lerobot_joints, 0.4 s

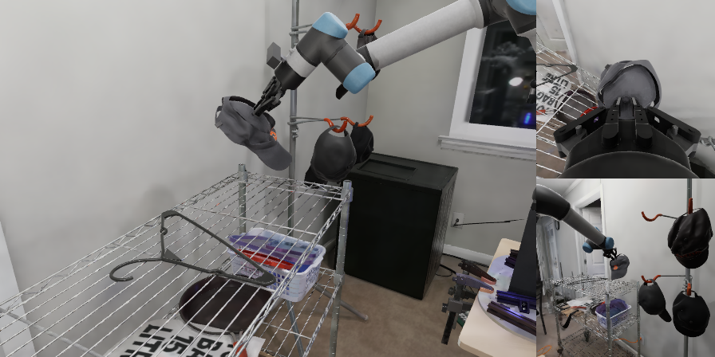R joints -156 -56 82 -159 -97 -24, 713 435 245, 67 16 -73, 58 -73 37, 19. Camera 38 1210 406, 60 -72 -34, -77 -64 0
{"j1.pos": -155.7, "j2.pos": -56.4, "j3.pos": 82.0, "j4.pos": -158.5, "j5.pos": -97.3, "j6.pos": -24.5, "grip.pos": 22}

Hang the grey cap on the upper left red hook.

{"j1.pos": -160.7, "j2.pos": -67.4, "j3.pos": 105.2, "j4.pos": -192.1, "j5.pos": -100.9, "j6.pos": -23.5, "grip.pos": 1}
